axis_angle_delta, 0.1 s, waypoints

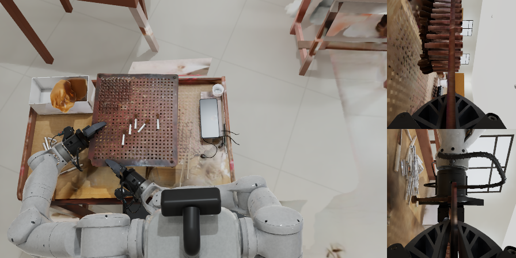R 296 297 118, 62 79 1, 2 -3 100, 6. L 441 330 113, 64 -76 -4, 3 -3 100, 6. Camera -49 -5 1299, 36 0 -93, -2 -100 0

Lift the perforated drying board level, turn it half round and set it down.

right position: -0.8 0.7 -0.1; rotation: 0.81 0.22 0.55 1.8; gripper: 0.0
left position: 0.3 0.2 -0.5; rotation: -0.59 -0.36 0.73 0.4; gripper: 0.0
